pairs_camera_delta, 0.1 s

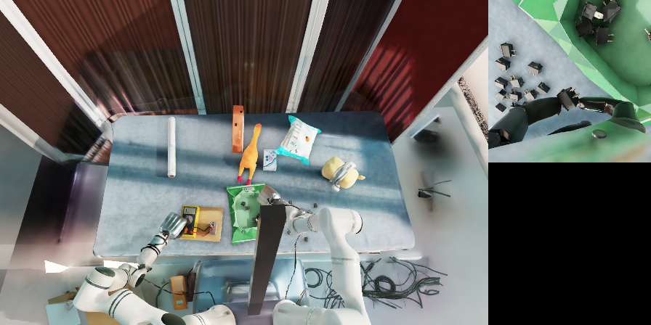R 123 187 1275, 31 46 83, -74 -43 52, 17, tips 5 98 109, -8 116 140, -16 79 91, -33 80 78, -49 78 65. L -263 298 1269, 29 44 85, 34 -88 35, 0, tips -14 100 105, 5 105 143, 11 79 90, 26 80 78, 42 87 67. Camera 1303, -1 -45 -89

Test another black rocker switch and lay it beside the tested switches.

R: position x=+64 y=-13 z=+19 rotation rx=+0.2 ry=+5.1 rz=+1.2 grip=-17 thumb thumb_x=+0 thumb_y=+0 thumb_z=+0 | L: position x=+0 y=+0 z=+0 rotation rx=+0.0 ry=+0.0 rz=+0.1 thumb thumb_x=+0 thumb_y=+0 thumb_z=+1 index index_x=+0 index_y=-1 index_z=+0
